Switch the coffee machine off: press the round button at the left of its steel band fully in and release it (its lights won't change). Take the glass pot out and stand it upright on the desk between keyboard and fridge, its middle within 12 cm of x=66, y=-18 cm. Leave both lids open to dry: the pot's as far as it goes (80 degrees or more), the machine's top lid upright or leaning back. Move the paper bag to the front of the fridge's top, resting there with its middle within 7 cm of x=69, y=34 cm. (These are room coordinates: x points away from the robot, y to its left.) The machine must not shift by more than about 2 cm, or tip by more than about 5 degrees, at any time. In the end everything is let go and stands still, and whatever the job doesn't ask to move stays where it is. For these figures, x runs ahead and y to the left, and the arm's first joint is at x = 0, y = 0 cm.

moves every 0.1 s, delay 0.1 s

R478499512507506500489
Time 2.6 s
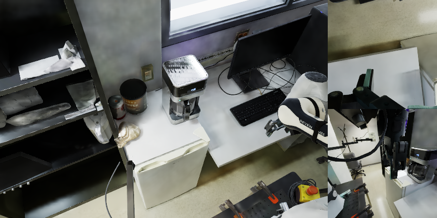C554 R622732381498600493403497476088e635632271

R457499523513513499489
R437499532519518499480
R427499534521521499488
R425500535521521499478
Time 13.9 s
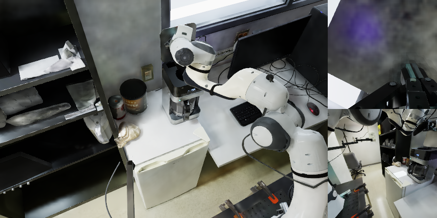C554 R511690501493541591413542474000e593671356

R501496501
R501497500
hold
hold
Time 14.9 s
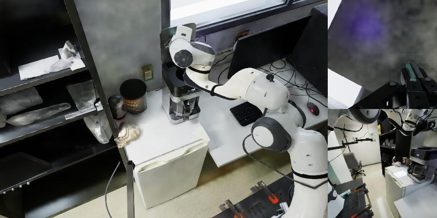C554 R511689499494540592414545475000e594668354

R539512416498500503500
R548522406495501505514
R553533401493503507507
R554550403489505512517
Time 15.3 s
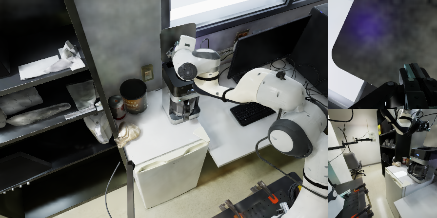C554 R514690482493539592413543476008e600652342

R551559407487506516509
R546569416485507521528
R542575425483509524519
R535581435484509523529
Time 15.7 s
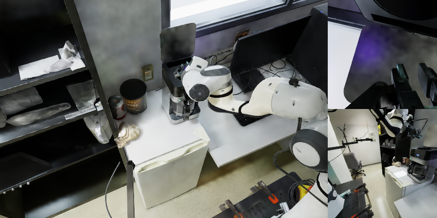C554 R524706461492547588407527477025e606640329

R530583443485509522521
R522586453488508518516
R516587461491508514507
R510589470493506510500
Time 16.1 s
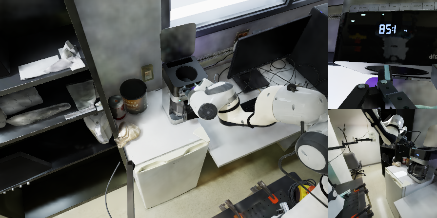C554 R530729448490555583402508483053e608639327

R505591477495506507500
R502583483496504505500
R501575487497501504500
R501550491497500504500
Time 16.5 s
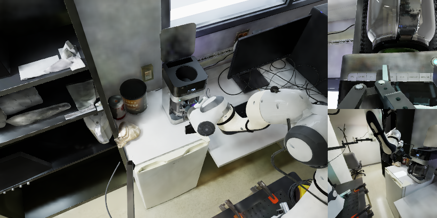C554 R531754442491557581401503486054e604644334

R502527495498501504500
R502510497498501503500
R502502496499501503500
R503502494499501503500
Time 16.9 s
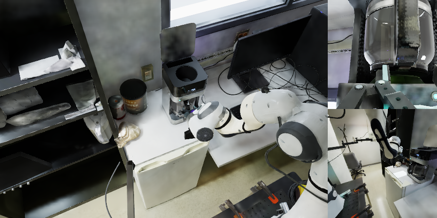C554 R531763442490558581401503486054e602648339

R504504493498501503500
R504504492498501502500
R505504492
R504503493
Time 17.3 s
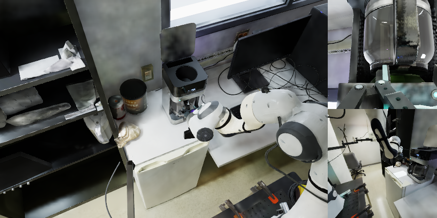C554 R531763442490558581401501487054e602648339

R503501495
R502498497
R501497498
R501496499
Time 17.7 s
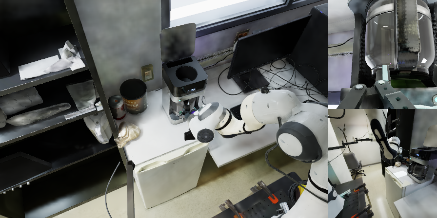C554 R531765440490559580401500487054e602648339

R501497499
hold
hold
hold
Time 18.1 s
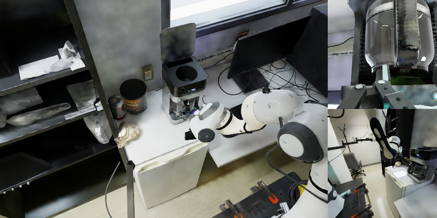C554 R531763440489559580401500487054e603647338

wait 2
R497506514
R496510525
R494511528500499500500
R491515531
R489518530
